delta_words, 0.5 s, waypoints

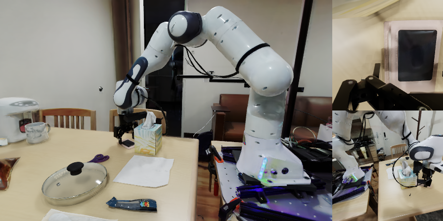R -219 393 893, 1 100 0, -65 1 -76, 88. Camera 408, 0 23 97, 100 -1 0

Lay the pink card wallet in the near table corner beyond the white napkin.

R left 7 down 11 away 2 tipaway 0
